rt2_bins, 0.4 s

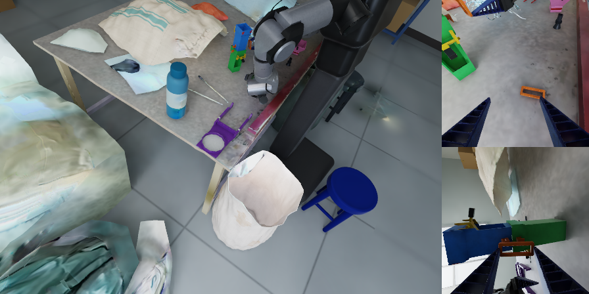R 364 86 144, 47 84 -28, -8 -27 -96, 53. L 202 193 68, 44 -75 -50, -87 -49 -3, 77. Camera -246 1158 868, 29 -51 -81, -72 -67 17

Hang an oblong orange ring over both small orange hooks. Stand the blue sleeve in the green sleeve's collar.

0 130 134 127 128 128 128 225 116 130 119 135 135 103 64
